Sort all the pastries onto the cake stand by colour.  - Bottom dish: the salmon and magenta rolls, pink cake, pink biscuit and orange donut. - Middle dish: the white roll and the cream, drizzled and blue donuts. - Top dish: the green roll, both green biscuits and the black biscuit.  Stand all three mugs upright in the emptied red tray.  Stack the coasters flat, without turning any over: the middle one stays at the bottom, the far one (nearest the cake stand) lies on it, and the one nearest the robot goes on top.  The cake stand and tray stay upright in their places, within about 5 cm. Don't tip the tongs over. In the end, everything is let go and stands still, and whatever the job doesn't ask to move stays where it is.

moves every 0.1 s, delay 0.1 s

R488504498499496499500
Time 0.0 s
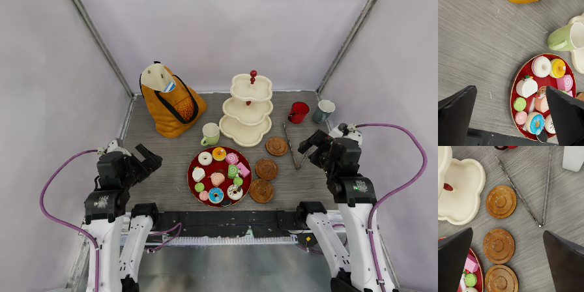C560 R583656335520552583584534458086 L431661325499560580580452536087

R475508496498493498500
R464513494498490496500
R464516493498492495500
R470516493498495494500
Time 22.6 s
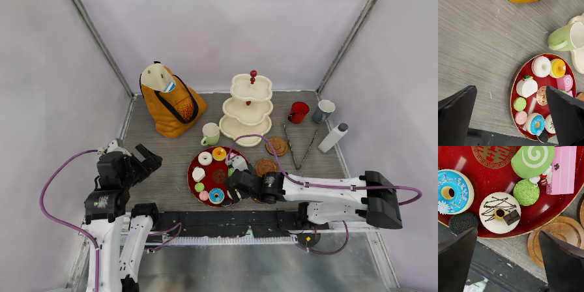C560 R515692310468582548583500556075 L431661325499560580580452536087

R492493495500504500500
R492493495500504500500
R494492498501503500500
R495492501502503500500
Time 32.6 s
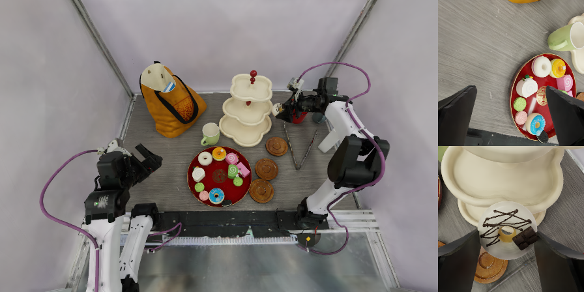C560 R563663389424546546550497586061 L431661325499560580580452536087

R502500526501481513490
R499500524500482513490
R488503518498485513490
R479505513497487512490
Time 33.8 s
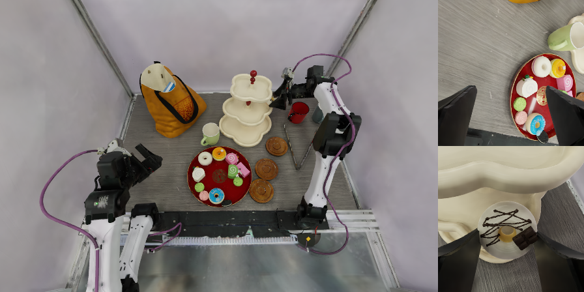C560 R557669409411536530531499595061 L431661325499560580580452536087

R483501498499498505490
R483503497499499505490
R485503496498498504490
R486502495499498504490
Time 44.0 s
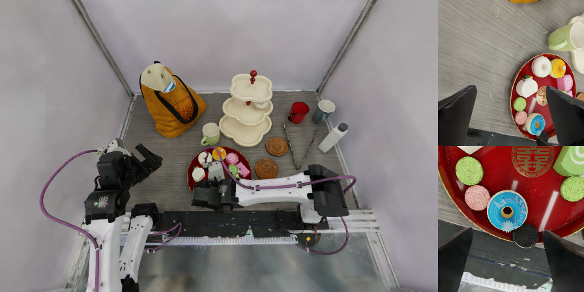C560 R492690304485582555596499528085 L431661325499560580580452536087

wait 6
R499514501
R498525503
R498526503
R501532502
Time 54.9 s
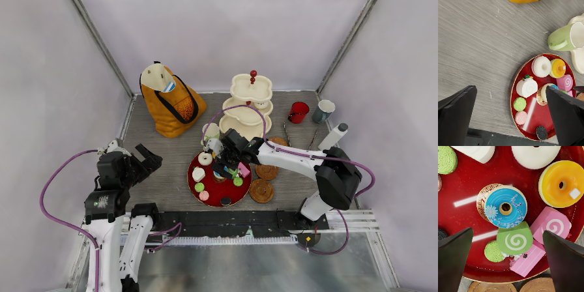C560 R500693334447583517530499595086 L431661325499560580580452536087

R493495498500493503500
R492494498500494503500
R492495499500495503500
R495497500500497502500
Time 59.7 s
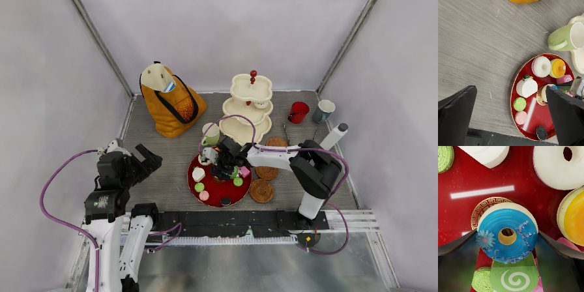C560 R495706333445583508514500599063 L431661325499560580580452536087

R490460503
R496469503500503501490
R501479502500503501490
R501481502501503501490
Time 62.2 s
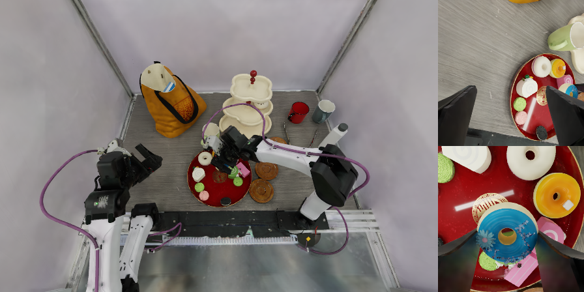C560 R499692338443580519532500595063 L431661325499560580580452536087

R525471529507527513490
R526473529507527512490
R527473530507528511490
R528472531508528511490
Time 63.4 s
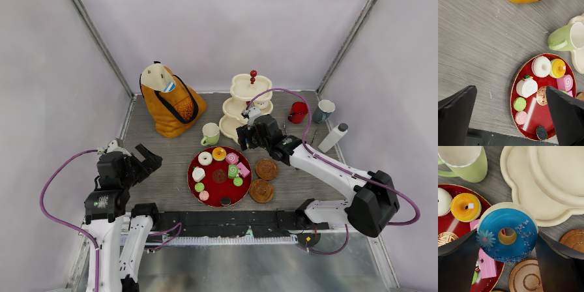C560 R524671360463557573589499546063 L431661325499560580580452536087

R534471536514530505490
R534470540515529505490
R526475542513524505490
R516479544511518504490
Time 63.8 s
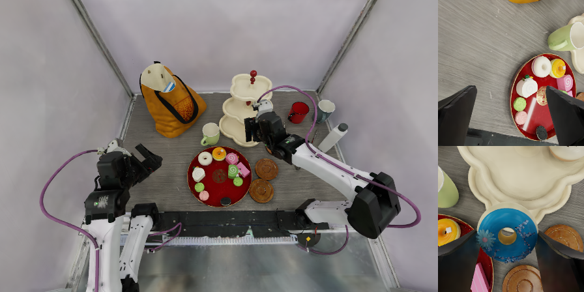C560 R534667368482549585597498522063 L431661325499560580580452536087

R506484541509511504490
R500486537508507504490
R499486533507504504490
R497486533507503504490
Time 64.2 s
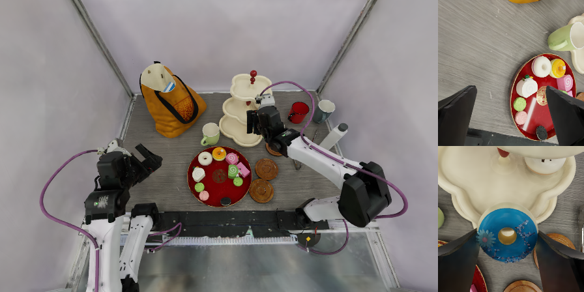C560 R537667377490547588599497512063 L431661325499560580580452536087

R496487532507502503490
R494490531507501503490
R494490524506500503490
R495494522505500502490
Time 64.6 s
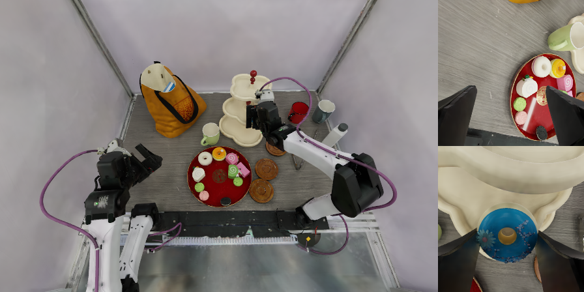C560 R537668384492545589600499509063 L431661325499560580580452536087

R496497519504499502490
R496498518504499501490
R496498515504499501490
R497498513503499500490
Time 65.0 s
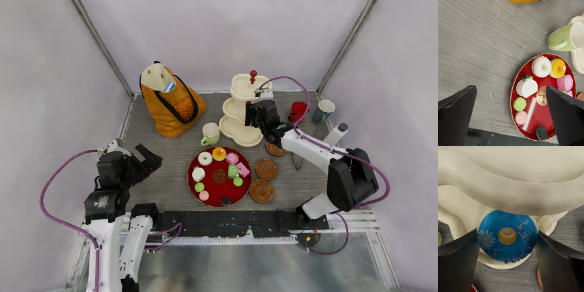C560 R536669387492544590600500509063 L431661325499560580580452536087

R497499512503499500490
R498500512503499500490
R498501512504500500490
R498499511504500500490
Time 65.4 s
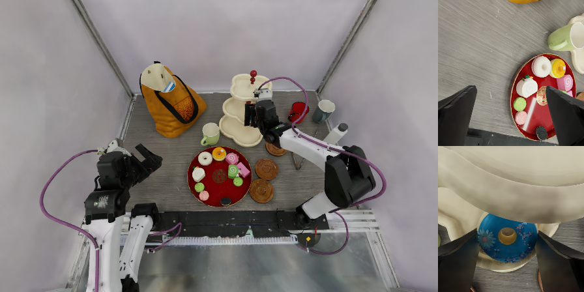C560 R535671388492544589600500509063 L431661325499560580580452536087

R498498510504500500490
R499496508504500500490
R500496508503500500490
R500496507503500500490
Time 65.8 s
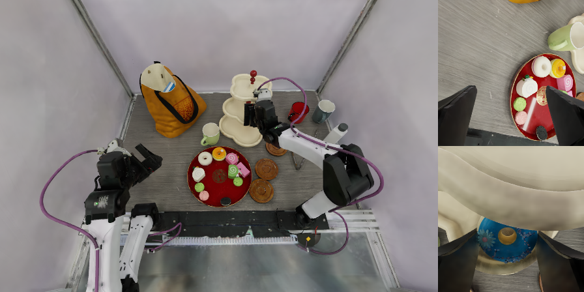C560 R535671389491544590600500509063 L431661325499560580580452536087

R500496507
R500496506
R500496505
R500496503
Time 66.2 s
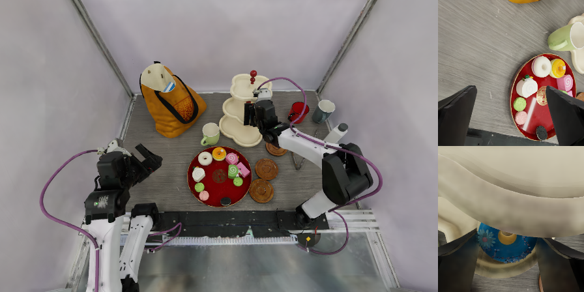C560 R535671390491542590600500510063 L431661325499560580580452536087

R500497502
R499497501
R499498501
hold
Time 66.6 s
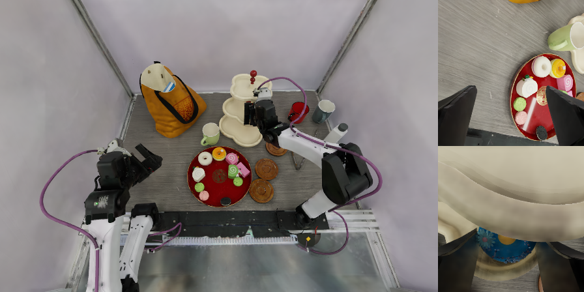C560 R535671391491541591600500510063 L431661325499560580580452536087

hold
R499499500500500500520
R499498500500500500520
R500498500500500500517
hold
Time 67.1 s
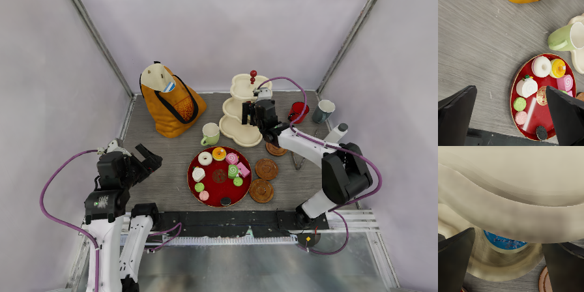C560 R535670391491541591600500510081 L431661325499560580580452536087

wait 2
R500502499
R501499493
R502496487
R502494481
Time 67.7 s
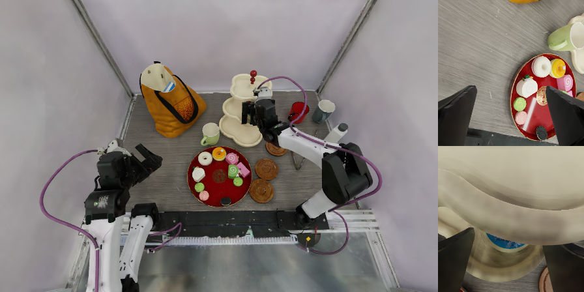C560 R535670391491541591600500510081 L431661325499560580580452536087

R505491476
R505490470
R506495466
R507500459497501499500
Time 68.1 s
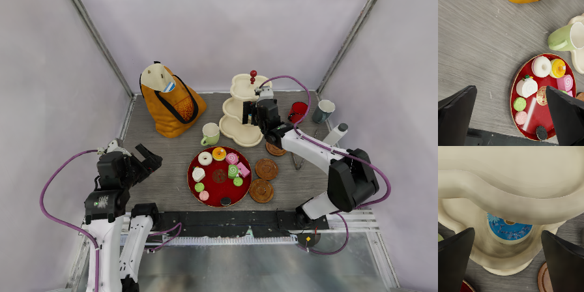C560 R535665387490539592599500510081 L431661325499560580580452536087

R508502454496502499500
R505507449493502499500
R501510447490502499500
R497519448486502498500
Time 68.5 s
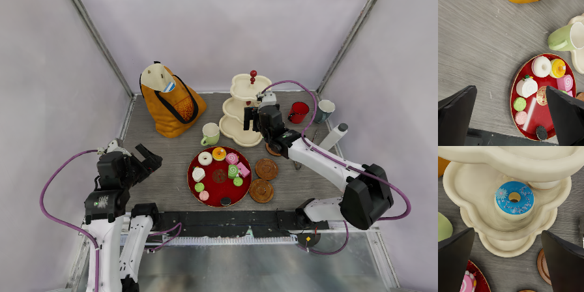C560 R534660376488539591599501512081 L431661325499560580580452536087

R495528448482502496500
R495533449480502495496
R494531450480502495500
R492524453481503497495
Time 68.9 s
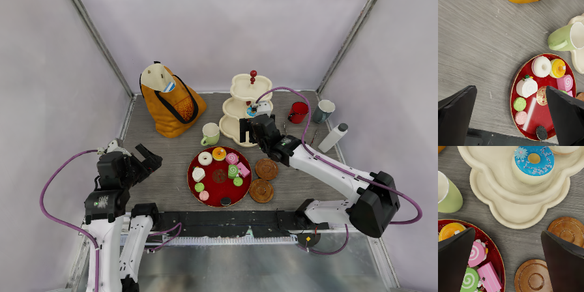C560 R529666362487552585599500515080 L431661325499560580580452536087

R490519455482503498500
R490521456482504497500
R491526456481504495500
R492529455480504494500
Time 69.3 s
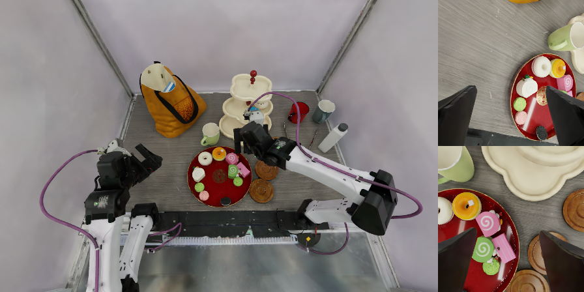C560 R523669350485564575598502518077 L431661325499560580580452536087

R492527455481503494500
R492524455481503494494
R491524454481502495494
R490524453480502495494
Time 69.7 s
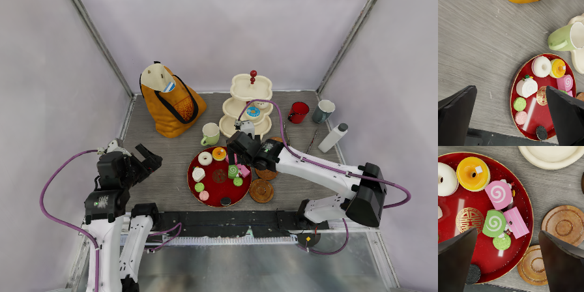C560 R517675338487576564598501518073 L431661325499560580580452536087

R490525452480502495500
R489524452480502494500
R489523452480501494500
R490522452480501494500
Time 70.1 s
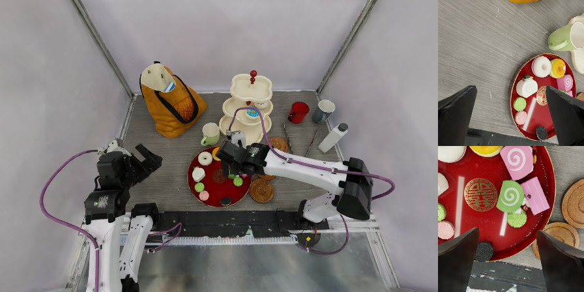C560 R510681327489586551598501520070 L431661325499560580580452536087

R491522451480501494500
R498516463484502494500
R499515466485502494494
R500513469487502494494
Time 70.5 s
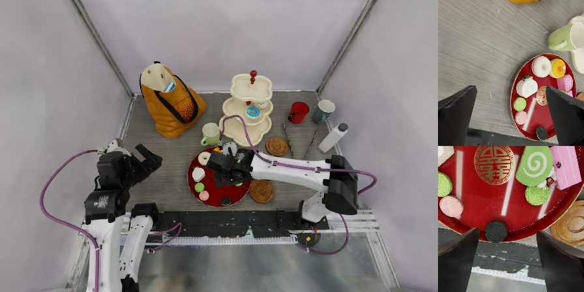C560 R505686316490592537598502521069 L431661325499560580580452536087

R499513468487502494500
R502511473490501494500
R504510476491502494500
R506508480492502494500
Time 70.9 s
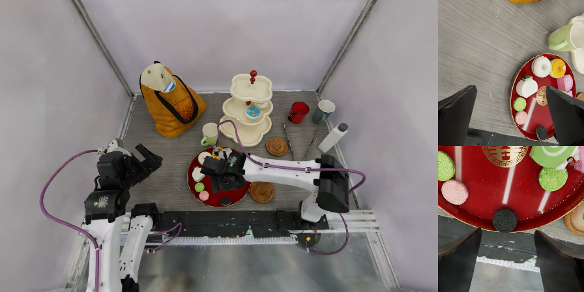C560 R502689309491596528598503521064 L431661325499560580580452536087

R505507480492501494500
R506508481492501494500
R507507482493501494500
R507507483493501494500
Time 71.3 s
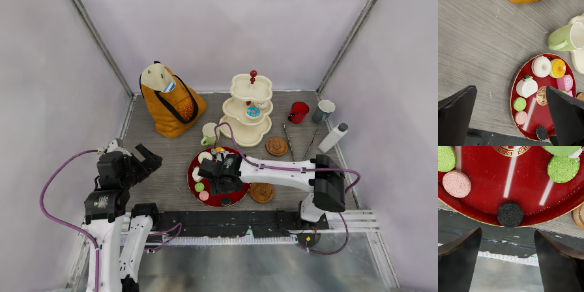C560 R500690306492597524598503521064 L431661325499560580580452536087

R506507483494501494500
R507507483494501494500
R509506486495501494500
R510504489496501494500
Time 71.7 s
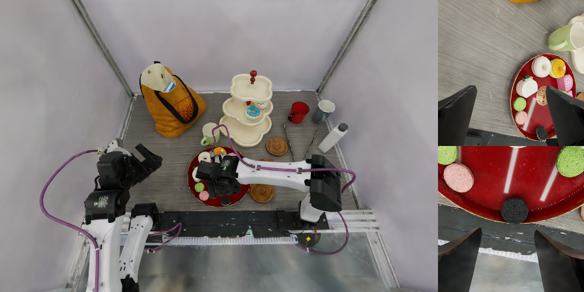C560 R498691304492598520598503522064 L431661325499560580580452536087

R511503491496502495500
R511503492497502494500
R512504492497502494500
R512504493497501494500
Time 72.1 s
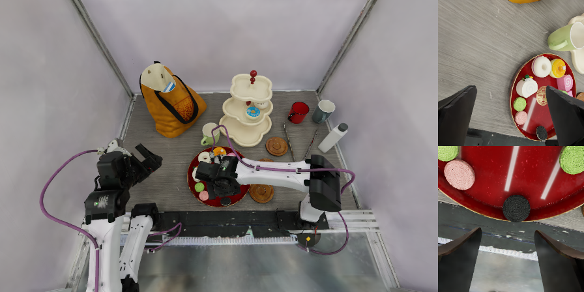C560 R498691303492598519598504521064 L431661325499560580580452536087

R511504493498501495500
R508503495498501496500
R505502496
R504502498
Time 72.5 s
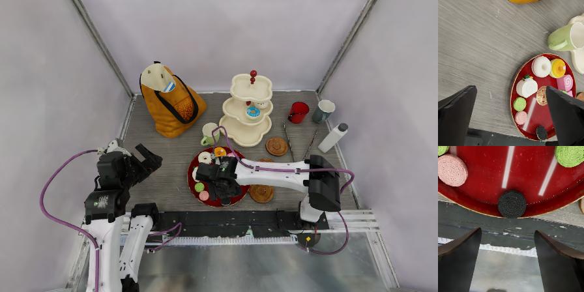C560 R500692301496598517598501520064 L431661325499560580580452536087

R502501500
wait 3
R500514501
R499525502
R500526501
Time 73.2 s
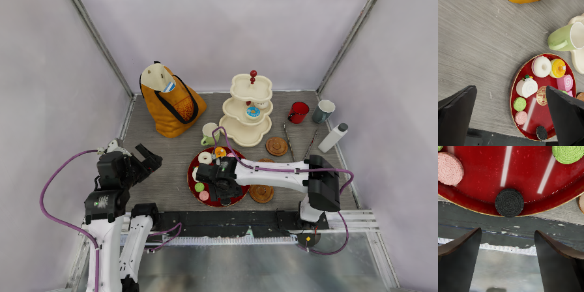C560 R501693301497599517598499520064 L431661325499560580580452536087

R499529502
R497525503
R496524504
R497522504
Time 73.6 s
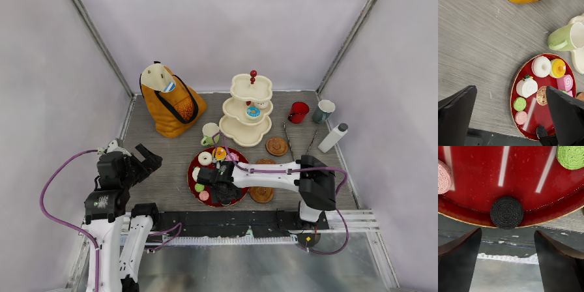C560 R501700301499599516598498520064 L431661325499560580580452536087

R497517503501501502500
R498514503
R499513503
R499514503
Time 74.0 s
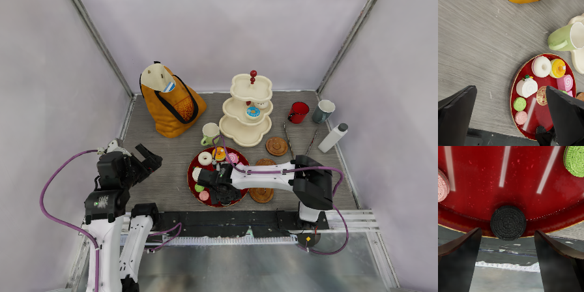C560 R501704301498599516598499520064 L431661325499560580580452536087

R500515503
R500515503
R501513503
R501510502
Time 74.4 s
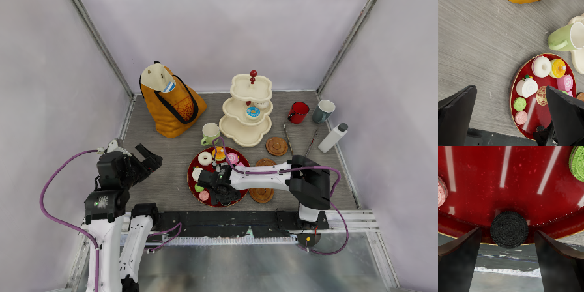C560 R500707301498599516598499520064 L431661325499560580580452536087

R501507502
R501505502
R502505502
R502505502
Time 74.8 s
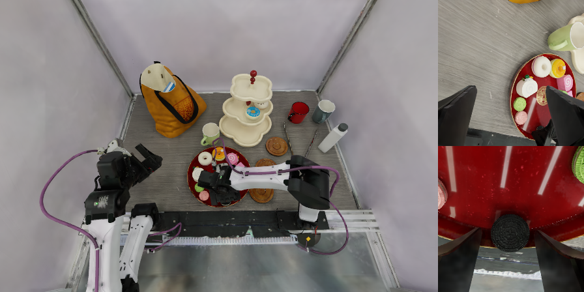C560 R500708301497599516598500520064 L431661325499560580580452536087

R502504502
R501503502
R500501502
R501501502
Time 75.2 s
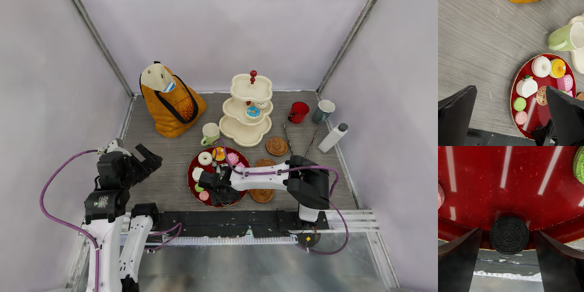C560 R500709301497599516598500520064 L431661325499560580580452536087

hold
hold
hold
hold
